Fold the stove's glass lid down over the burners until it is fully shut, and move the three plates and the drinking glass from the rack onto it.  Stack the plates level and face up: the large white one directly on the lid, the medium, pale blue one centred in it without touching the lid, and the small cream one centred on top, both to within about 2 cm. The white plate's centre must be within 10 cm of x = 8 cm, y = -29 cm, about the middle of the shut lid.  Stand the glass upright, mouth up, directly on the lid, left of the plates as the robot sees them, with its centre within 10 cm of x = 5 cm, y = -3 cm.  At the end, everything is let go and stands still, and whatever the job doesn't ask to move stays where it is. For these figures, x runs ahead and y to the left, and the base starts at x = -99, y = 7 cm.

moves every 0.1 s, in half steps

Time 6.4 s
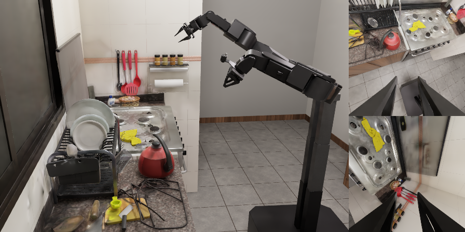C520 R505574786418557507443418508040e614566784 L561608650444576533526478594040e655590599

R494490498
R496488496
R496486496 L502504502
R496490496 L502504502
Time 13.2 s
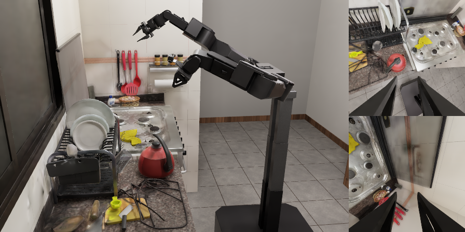C520 R442572784419558507443418506040e552564782 L501608649444576532525478594040e595588599

B520497500
B520497501
B520497501
B520497501
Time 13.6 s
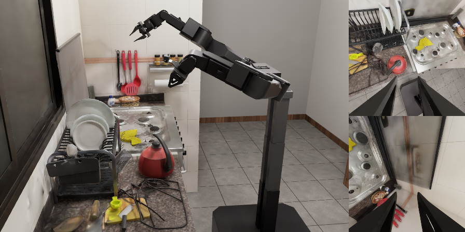C520 R437572784419558507443418506040e547564782 L496608649444576532525478594040e591588599

B521497501
B521497501
B521497501
B521497501
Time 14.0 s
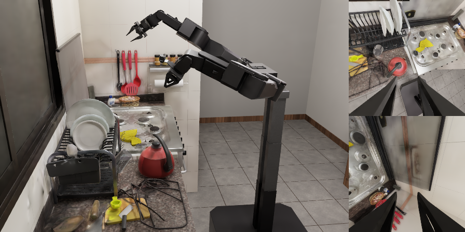C520 R432572784419558507443418506040e542564782 L491608649444576532525478594040e586588599

B520497500
B520497500
B520497501
B520497501
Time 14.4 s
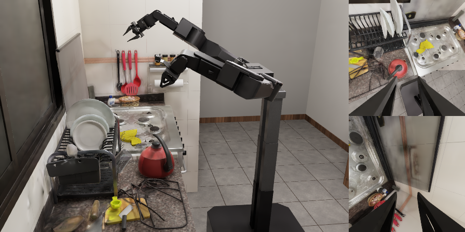C520 R428572784419558507443418506040e537564782 L486608649444576532525478594040e581588599

B521497501
B521497501
B521497501
B521497501
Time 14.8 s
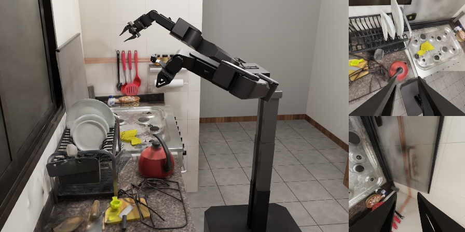C520 R423572784419558507443418505040e532564782 L482608649444576532524478595040e577588598

B520497501
B520497500
B520497501
B520497501
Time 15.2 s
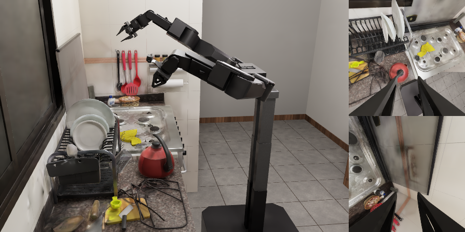C520 R418572783419558507443418505040e527564782 L477608649444576532524478595040e572588598

B521497501
B521497501
B521497501
B521497500
